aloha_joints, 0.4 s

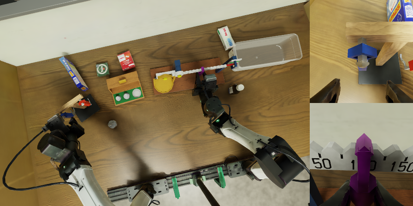R joints 27 110 48 50 30 3, 480 -102 160, 98 -6 -18, -6 -100 2, 24. L joints 36 97 70 -17 10 10, 395 504 175, 66 28 -70, 38 -93 -1, 45. Camera 330 135 935, 9 -1 -100, -22 -97 -1
[0.622, 1.697, 1.222, -0.304, 0.177, 0.170, 0.47, 0.478, 1.916, 0.841, 0.880, 0.527, 0.057, 0.25]

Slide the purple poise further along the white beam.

[0.622, 1.698, 1.222, -0.304, 0.177, 0.170, 0.49, 0.403, 1.847, 0.782, 0.936, 0.440, 0.033, 0.00]
